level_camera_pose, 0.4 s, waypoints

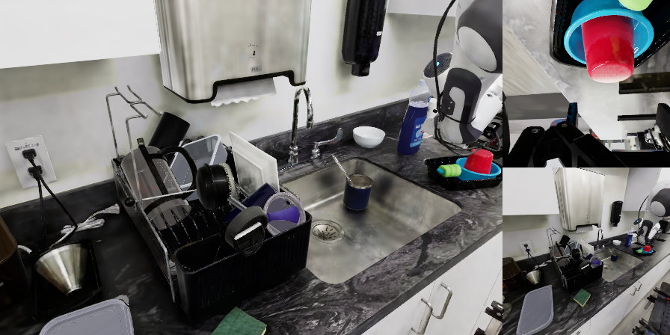R 669 389 898, 69 66 30, -39 -1 92, 77. Camera 690, 0 48 88, 100 1 0
R667597474569566530461499592077

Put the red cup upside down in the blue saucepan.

R667597475569565530461498592077
